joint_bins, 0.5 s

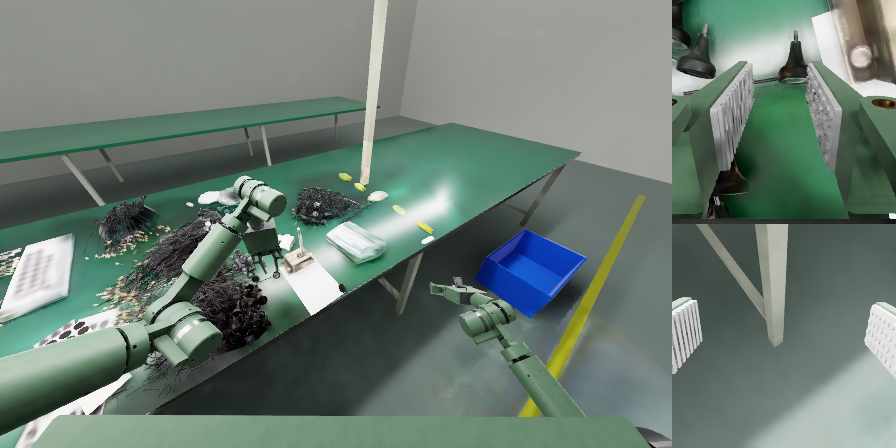R joints 111 -88 73 77 -8 -52 -157, 663 -428 -106, 73 -2 -68, -3 -100 -1, 85. L joints -138 -110 117 -69 -2 115 -52, 616 234 59, 14 5 -99, 31 -95 0, 31. Torso joints 74. Base. Camera 110 1 648, 79 1 -62, 0 -100 0

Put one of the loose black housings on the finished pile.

128 128 128 128 128 128 128 255 126 126 127 142 126 119 127 101 128 128 128 128
